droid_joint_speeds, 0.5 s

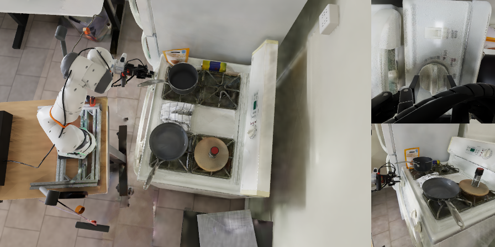R joints 35 43 32 -126 -110 86 64, 420 397 -58, 96 -20 -21, 22 1 98, 45. Camera 587 -358 1457, 1 27 -96, 100 -6 0

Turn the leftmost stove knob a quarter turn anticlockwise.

[0.02, 0.00, -0.02, 0.00, 0.01, 0.01, 0.00, 0.49]
